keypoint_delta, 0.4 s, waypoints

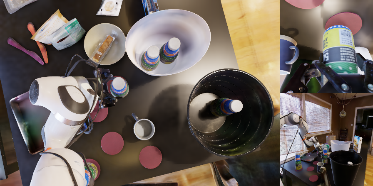R -47 1072 101, 66 74 9, -16 2 99, 67. Camera 1153, 3 100 8, 100 -3 0

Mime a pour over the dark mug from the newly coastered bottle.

R494508508498498548506495469
